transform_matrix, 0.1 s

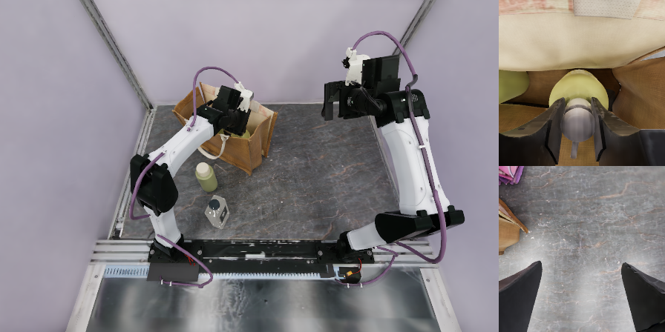R 374 -246 355, 76 13 -64, 17 -99 0, 86. L 438 69 194, 61 -33 -72, -48 -88 0, 30. Camera -114 19 864, 49 2 -87, 0 -100 -2
right matrix: 0.630 0.167 0.759 0.374 0.103 -0.986 0.131 -0.246 0.770 -0.004 -0.638 0.355; gripper: 0.086
left matrix: 0.634 -0.478 0.608 0.438 -0.344 -0.878 -0.333 0.069 0.693 0.002 -0.721 0.194; gripper: 0.030

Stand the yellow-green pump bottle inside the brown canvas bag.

right matrix: 0.629 0.166 0.760 0.374 0.103 -0.986 0.131 -0.246 0.771 -0.004 -0.637 0.355
left matrix: 0.650 -0.471 0.596 0.440 -0.348 -0.882 -0.317 0.071 0.675 -0.001 -0.738 0.160; gripper: 0.000
